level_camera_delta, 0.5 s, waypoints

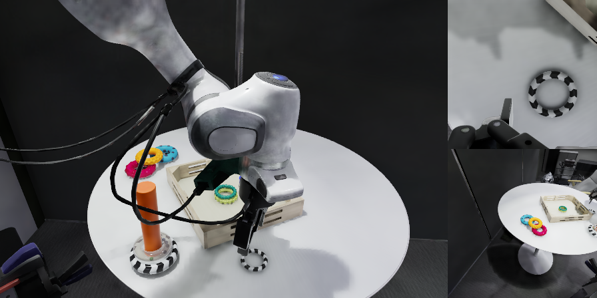R 59 468 459, -7 100 3, 42 1 91, 88. Camera 533, 0 48 88, 100 -1 0

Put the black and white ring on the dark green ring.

R512543497500502498500
